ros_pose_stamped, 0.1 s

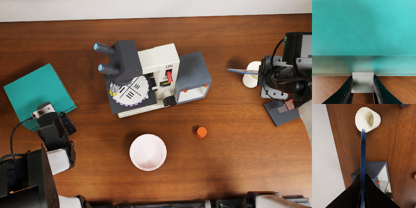R 348 -268 262, 54 -3 -84, -84 9 -54, 4. L 314 373 31, 66 40 -64, 52 -86 0, 27. Camera 24 44 888, 37 -3 -93, -4 -100 1
right_pose: {position: {x: 0.3481, y: -0.2677, z: 0.2625}, orientation: {x: -0.645, y: 0.711, z: -0.201, w: 0.198}}
right_gripper: {position: 0.0042}
left_pose: {position: {x: 0.3139, y: 0.3729, z: 0.0306}, orientation: {x: -0.872, y: -0.242, z: -0.410, w: 0.115}}
left_gripper: {position: 0.0265}

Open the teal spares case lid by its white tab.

right_gripper: {position: 0.0000}
left_pose: {position: {x: 0.3142, y: 0.3731, z: 0.0334}, orientation: {x: -0.872, y: -0.241, z: -0.410, w: 0.115}}
left_gripper: {position: 0.0238}
